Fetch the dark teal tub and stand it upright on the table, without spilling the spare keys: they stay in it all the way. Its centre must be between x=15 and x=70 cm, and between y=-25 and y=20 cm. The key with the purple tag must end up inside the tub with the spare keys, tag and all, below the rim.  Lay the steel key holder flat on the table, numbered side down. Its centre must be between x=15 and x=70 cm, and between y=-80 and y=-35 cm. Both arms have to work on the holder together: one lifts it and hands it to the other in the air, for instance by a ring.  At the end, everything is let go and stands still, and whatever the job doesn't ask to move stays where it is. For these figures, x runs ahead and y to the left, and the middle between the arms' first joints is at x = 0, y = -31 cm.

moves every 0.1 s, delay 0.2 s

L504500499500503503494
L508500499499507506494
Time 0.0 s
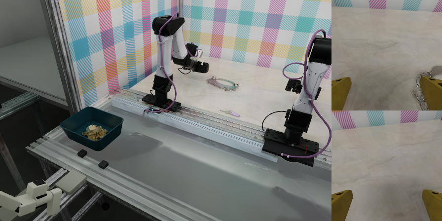C533 R675646523539543581588509453093 L551648594546550574587493451093

L515500498499512511491
L524496499499517514494
L532493499499523517491
L535495496498527520494
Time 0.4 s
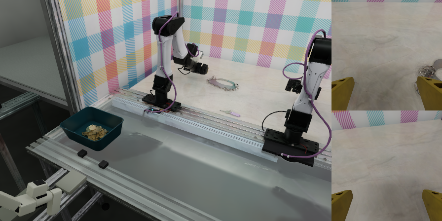C533 R675646523539543581588509453093 L552650593545555570585498447084

L535500491496531523491
L535506487495533526494
L534511483493535528491
L534511481492536529494
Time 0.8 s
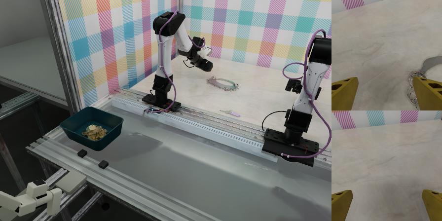C533 R675646523539543581588509453093 L561646595550563560570512430073

L532510479492537529491
L530509478492537529494
L527510475492538529491
L525511474491538530494
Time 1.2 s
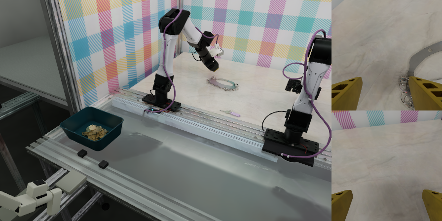C533 R675646523539543581588509453093 L573646594548577541539523411061

L521511473491538530491
L518510472491538529494
L513510471492537529494
L509510471492537529500
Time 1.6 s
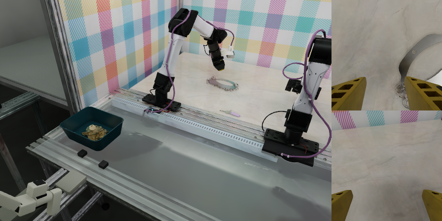C533 R675646523539543581588509453093 L585645592538590524500525403050

L505510472493535528500
L501510473494534527500
L495509474494531525500
L493508475494528523500
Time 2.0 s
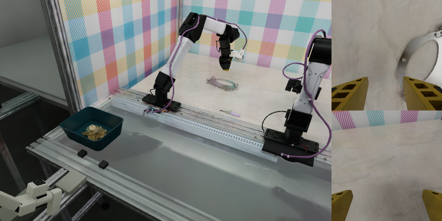C533 R675646523539543581588509453093 L595646589524596511463520409046

L490508478495524520500
L489507480495520518500
L486506483495514515500
L486505486496509512500
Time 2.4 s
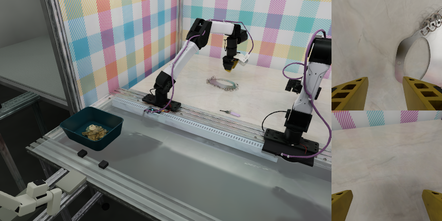C533 R675646523539543581588509453093 L598647586512599506439512422046

L486505488496505509500
L488505489496504508500
L490505490496503507500
L490505490496503507500
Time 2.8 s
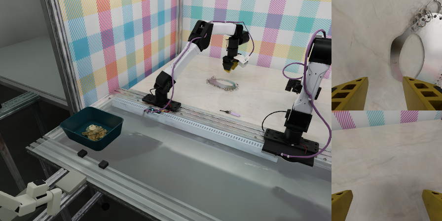C533 R675646523539543581588509453093 L598647584506600505433508426046

L493504491497502505500
L495503493498501504500
L497501496
L498501498
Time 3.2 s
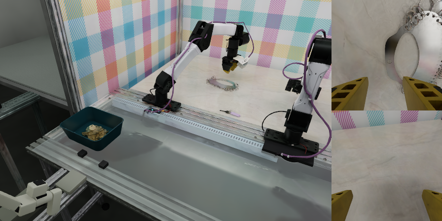C533 R675646523539543581588509453093 L596648583502600503431504428046

hold
hold
hold
hold
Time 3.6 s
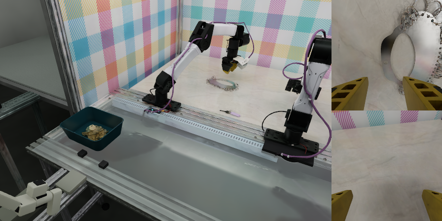C533 R675646523539543581588509453093 L595648582500600502430501428046

L500505501
L499510501500498499500
L499520502499496500500
L499525503500494499500
L502524505501493497500
L503519506501494497500
L505514507502494496500
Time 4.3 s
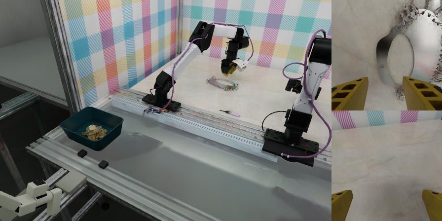C533 R675646523539543581588509453093 L594653581498600500431498427046

L506511508502495496500
L504514506501495497500
L502514505501495497500
L501515504500496498500
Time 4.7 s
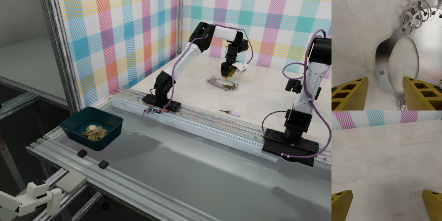C533 R675646523539543581588509453093 L594657581498600500433499425046

L501515503500497498500
L503512504501497498500
L502514503500497498500
L501513503500497498500
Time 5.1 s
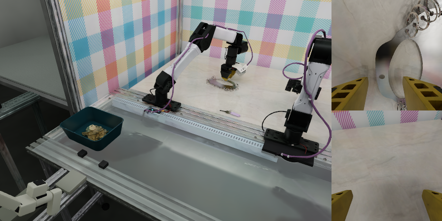C533 R675646523539543581588509453093 L594659581499600501434500425046

L500513503500497498500
L501511503500497498500
L502509503500497498500
L502507503500498498500
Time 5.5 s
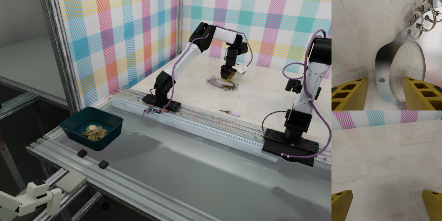C533 R675646523539543581588509453093 L594661581499600501434500424046

L501507503
L501506502
L500505502
L500503502
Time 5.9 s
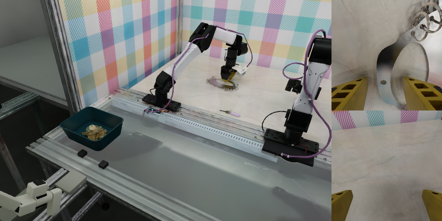C533 R675646523539543581588509453093 L595662581500600501435501424046

L500503501
L500503501
L499503501
L499503501
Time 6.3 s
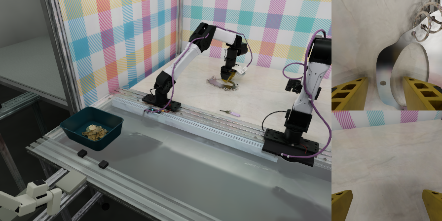C533 R675646523539543581588509453093 L595662581500600501436501424046

L499503501
L499503501
L499503500
L500503500
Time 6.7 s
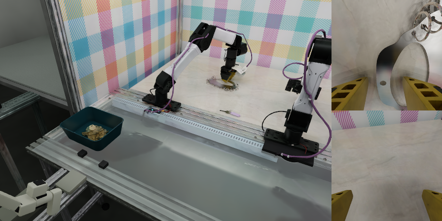C533 R675646523539543581588509453093 L595662581500600500436500423046

L499503501
L499503501500500501494
L499503500500500501494
L500503501501500501488
L500503501501500501488
L500502501501500501488
L500503501501500501488
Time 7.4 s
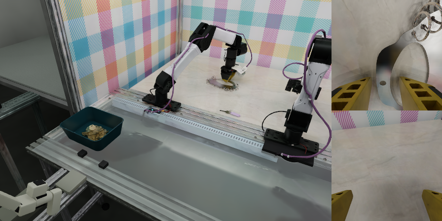C533 R675646523539543581588509453093 L595662581501600500436500423034

L500503501501500501488
L500502501501500501488
L500503501501500501489
L500503501501500501494
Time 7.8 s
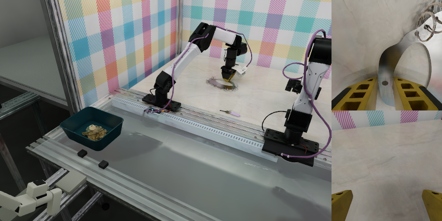C533 R675646523539543581588509453093 L595662581501600500436500423019

L500502501501500501494
L500503501501500501494
L500502501501500501504
R494497501501497500495 L500496500
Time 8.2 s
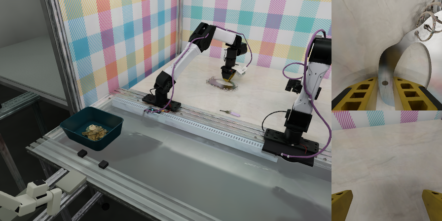C533 R675646523539543581588509453093 L595662581501600500436500423019

R488495502503494501495 L500490500
R479491503505488501492 L500477500
R471486505507484501495 L501463501
R463476508511479500493 L503451495499499493500
R457470510514475500495 L503441486496497487500
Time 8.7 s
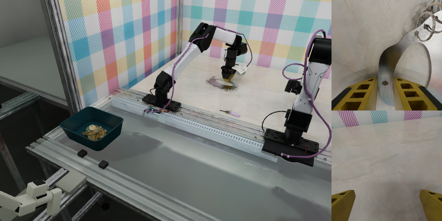C533 R672647522534544583590511457085 L595662582500600501436501423019

R450466510516471500492 L504436473492495477500
R445464510517468500494 L512425468491493466500
R440461509518466500492 L521418464490492455500
R437459508518464500495 L530416463490492447500
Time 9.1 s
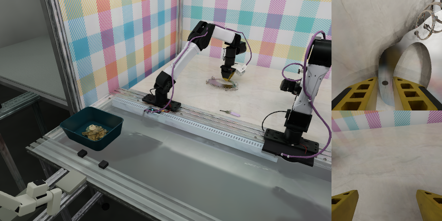C533 R661643524515537592596517478076 L593659578505600495439499420019

R435458505518462500493 L531420458487493444500
R434458502518462500495 L531421455485494443500
R435457500519462499492 L530418455483496443500
R436455499519462499495 L527412454482499442500
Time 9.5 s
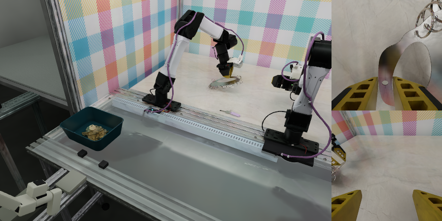C533 R645635526483525595597522512067 L591648565540591486451508413019

R440453498519462499494 L523407455482502444500
R444453498519463499500 L517403454482505446500
R448458496517465499500 L512402456483509450500
R451465494514467500500 L506402455484512453500
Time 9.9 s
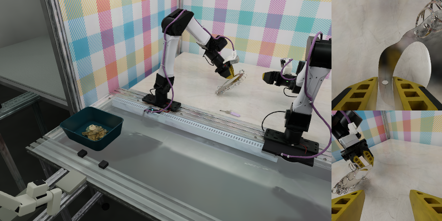C533 R626626526450512586586520548059 L592641550573564476463507407019

R456470493511471500500 L501406458486515457500
R461472493510474500500 L496411458489516460500
R469477493508478500500 L494418462493516464500
R475481495507482500500 L491424465496516467500
